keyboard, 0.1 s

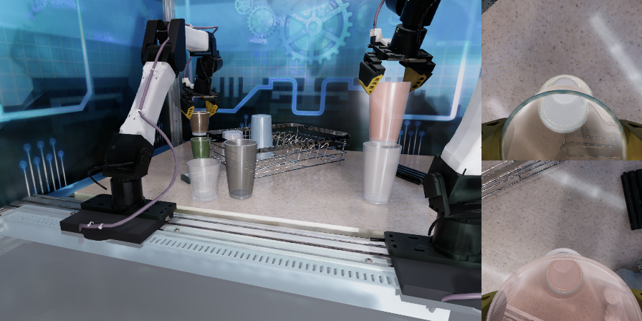R 333 27 703, -6 91 42, 99 -1 15, 81. L -148 130 1072, -18 95 24, 81 1 59, 71. Camera 294, 0 27 96, 100 0 0

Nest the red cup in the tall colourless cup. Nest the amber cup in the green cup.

R> f2 w1 x41 L> x40
